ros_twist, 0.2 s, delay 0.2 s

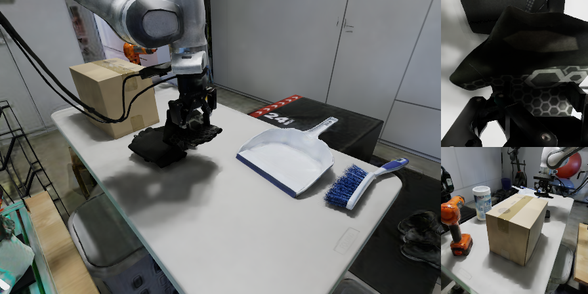R 515 -114 118, 0 -3 -100, 100 5 0, 71. Camera 165 -593 434, 57 62 -54, 73 -69 -3

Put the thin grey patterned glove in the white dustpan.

twist: {linear: {x: 0.094, y: -0.084, z: 0.007}, angular: {x: 0.03, y: 0.00, z: -0.09}}
gripper: {position: 0.030}
